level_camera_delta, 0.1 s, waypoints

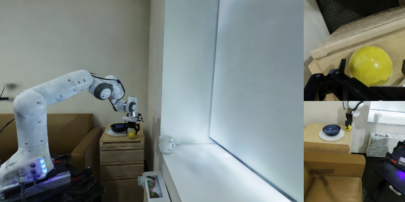R -182 477 1311, -4 100 -1, -98 -4 21, 88. Camera 709, 0 13 99, 100 -1 0

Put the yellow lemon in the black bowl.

R506511504501500496501
